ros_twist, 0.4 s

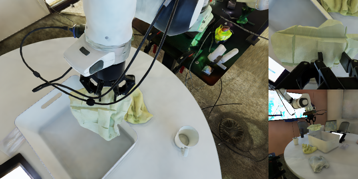R 667 170 321, 23 5 -97, -74 66 -14, 38. Camera 745 374 773, -30 -34 -89, -75 67 0

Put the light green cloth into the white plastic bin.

twist: {linear: {x: 0.138, y: 0.029, z: -0.014}, angular: {x: 0.00, y: -0.08, z: 0.00}}
gripper: {position: 0.000}
